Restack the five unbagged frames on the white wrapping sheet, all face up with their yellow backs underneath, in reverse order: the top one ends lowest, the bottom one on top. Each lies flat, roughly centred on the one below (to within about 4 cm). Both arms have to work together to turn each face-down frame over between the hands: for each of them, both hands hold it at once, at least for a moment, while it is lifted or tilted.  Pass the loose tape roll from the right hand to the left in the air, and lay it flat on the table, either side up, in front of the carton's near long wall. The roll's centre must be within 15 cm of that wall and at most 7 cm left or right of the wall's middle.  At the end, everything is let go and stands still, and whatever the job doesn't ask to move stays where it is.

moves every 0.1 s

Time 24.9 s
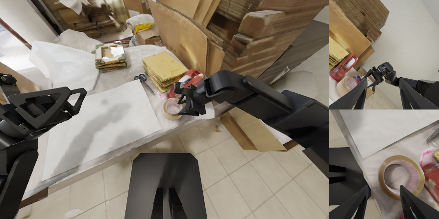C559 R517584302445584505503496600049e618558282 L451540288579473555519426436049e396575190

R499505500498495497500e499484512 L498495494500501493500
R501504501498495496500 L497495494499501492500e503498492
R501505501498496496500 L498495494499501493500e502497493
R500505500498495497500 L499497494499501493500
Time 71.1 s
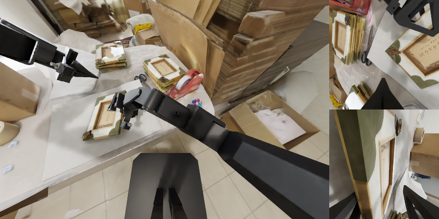C559 R444594302416555494446416494059e553586287 L435565326551582527450554433000e372524253

R511525497499500497500e515499501 L529505521503504502500
R518519497498499497500 L529504522503504501500e514501531
R523511498499499498500 L528505524504503501500e515499531
R525507499 L525505522503503502500
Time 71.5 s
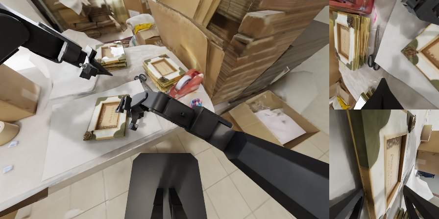C559 R451600304418557495443418495059e560586287 L446568335549582529445556438000e377526265

R523496496 L530505521502504502500
R520486494 L530505524503504502500
R520483497 L529504523503504501500
R518476497501498501500 L527505521502503502500
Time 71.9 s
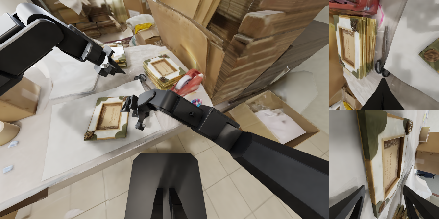C559 R457596303418557494443418496059e566586287 L456571343548582530440556443000e384529276

R516467498502498501500 L526505523503503502500
R514460498504497502500 L529504523503503502500e522495527
R520464495507496504500e522485511 L527505521502503502500e522494526
R527471492509496505500 L526503521502503502500
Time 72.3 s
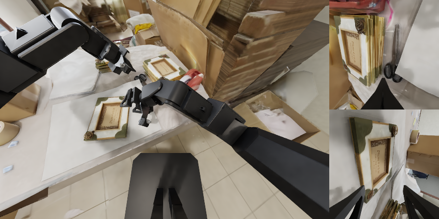C559 R463583302416554494447416489059e570582291 L466574351547583531435556448000e391529286

R533476493510496504500 L526504523503502502500
R521483493507496503500 L519502516
R520481493507496503500 L518502516502502502500
R525478492508496504500 L519502521503502503500
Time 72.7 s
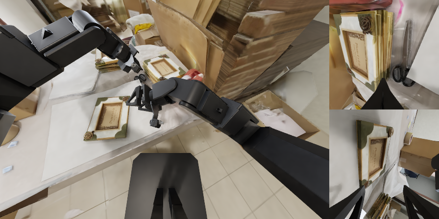C559 R472575300413549496453414479059e580580290 L473577358546583533433556452000e398530292

R531473493510496505500 L527502523502503502500
R522482494507497502500 L520500516
R520482493507497502500 L517501517501501501500
R524478491508495504500 L518502522502501502500
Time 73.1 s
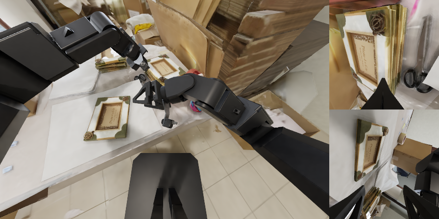C559 R480567298410543497460414467059e590577289 L481578364545583533430556456000e406529299

R530476492509496504500 L523502524503502502500
R523484494507498502500 L519500517
R517486492505497502500e522487497 L513500514501500502500
R515487492505496502500e520486497 L510500515
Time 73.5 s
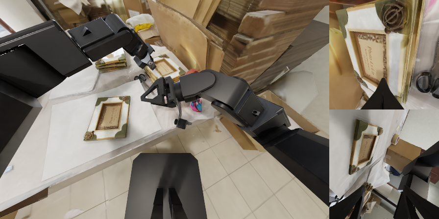C559 R488560296408538497466415459059e599573286 L487580370544583534428556458000e413529304

R517488497506498501500 L513498514501501501500
R514490496504498501500 L512497512
R511492495503498500500 L508498510502500501500
R510494495502498500500 L507497509
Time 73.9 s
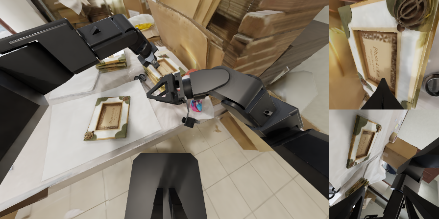C559 R492556296407536499469417453059e604571285 L491581374545583534428556460000e418528306

R508495495 L507498507
R508496496502499500500 L507498507501501501500
R508495495 L507497507
R509496495502498500500 L507496508
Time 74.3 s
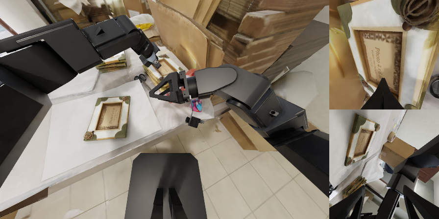C559 R494553295406534499471418451059e606570284 L492582375544583534427556460000e420528307

R507497496 L505495507
R505501498 L504495504
R503502497 L502495503
R502502497 L502495503
R502502496 L502495503
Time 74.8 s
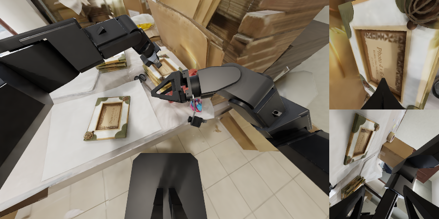C559 R495553295406534498472418450059e607569283 L493582376544583534427556460000e421528308

R502502497 L502495503
R501501497 L502496502
L502498501
hold
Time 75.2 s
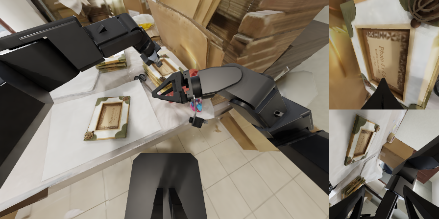C559 R495553295406534498472418450059e608569283 L494581377544583535427556461000e422527308

hold
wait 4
L512500508500499501500
L524502517500497501500
L534502521500496500500
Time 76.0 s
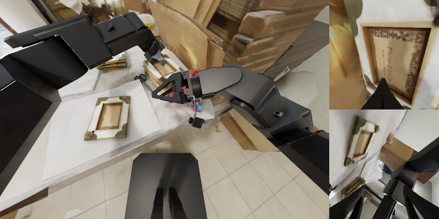C559 R495553294406534498472418450059e608569283 L500581381543583536427555460000e429527311

L521502514
L515502516500496500500
L518502521500495500500
L524503525500494500500
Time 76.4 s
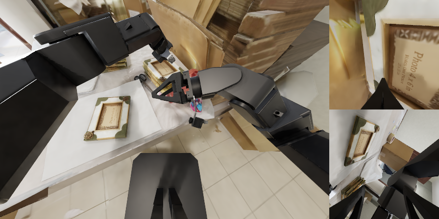C559 R495553294406534497472418450059e608569283 L509582388541583539429555456000e442526314

L521501514500497500500
L517506513499496500500
L517509520499495500500
L511511520499494501500
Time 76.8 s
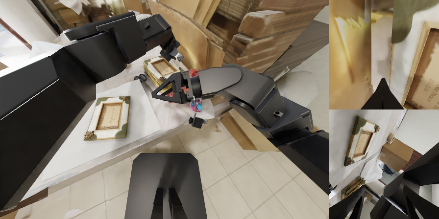C559 R495553294406534497472418450059e608569283 L518585394540582540431556454000e457525316

L511518510499496501500
L501527507
L484526499499497501500
L475521488498498501500
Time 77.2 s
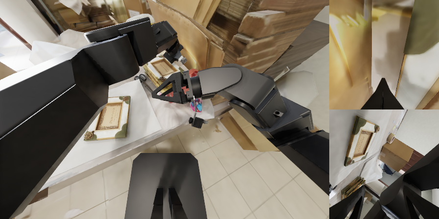C559 R495553294406534498472418450059e608569283 L521590396537583542431555454000e464526315

L477510482498501498500
L473502485
L475504483498500498500
L478506481498501498500
